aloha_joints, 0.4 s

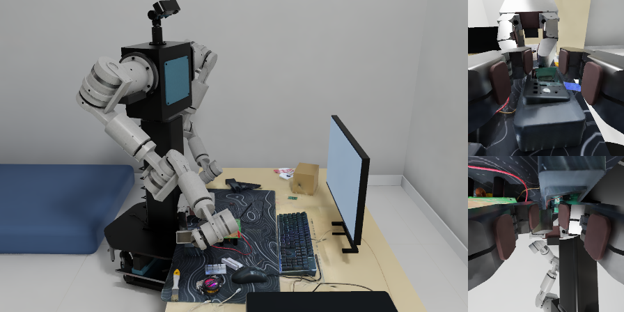R joints 140 -91 -12 -40 150 -125 -153, 285 -261 69, -37 80 -46, -91 -40 4, 40. L joints -66 -103 127 -70 -106 35 143, 252 -258 77, 34 -94 -4, -94 -34 -6, 52. Camera 940 -1678 962, -32 88 -34, 94 34 0
[-1.159, -1.800, 2.211, -1.229, -1.850, 0.616, 2.488, 0.51, 2.449, -1.592, -0.216, -0.705, 2.623, -2.176, -2.676, 0.40]

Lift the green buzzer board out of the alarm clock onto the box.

[-1.171, -1.823, 2.196, -1.190, -1.852, 0.627, 2.511, 0.52, 2.449, -1.592, -0.216, -0.705, 2.623, -2.176, -2.676, 0.40]
